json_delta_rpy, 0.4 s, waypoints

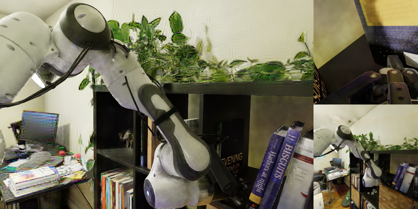R 702 -202 47, 92 -38 -10, -38 -77 -52, 0. Camera 23 -448 346, 72 69 -7, 70 -72 1

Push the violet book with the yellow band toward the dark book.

{"arm": {"position": {"x": 9.0, "y": -33.1, "z": 3.5}, "rotation": {"roll": 0.6, "pitch": 0.1, "yaw": -2.7}}}
